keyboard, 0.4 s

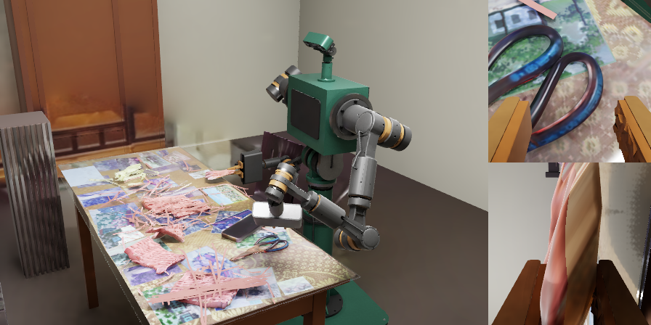R -60 801 2083, -89 2 -45, 2 100 1, 12. L 111 732 1424, 11 70 71, 99 0 -16, 27. Camera 832, 0 34 94, 100 0 0

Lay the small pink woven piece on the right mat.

R> a14 r12 s13 q1 x7 L> x1
